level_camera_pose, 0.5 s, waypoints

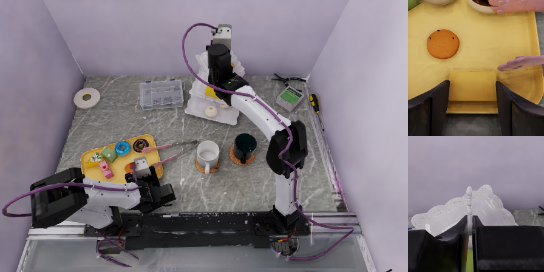R 72 615 729, 9 9 99, 99 -6 -8, 6. L -219 921 364, -32 42 85, 94 2 34, 55. Camera 944, 2 86 52, 100 -2 0
R518654432509509599599494492006 L445730341468542585594502534055

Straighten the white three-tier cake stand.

R517656432509510599600494492000 L445730341468542585594502534048
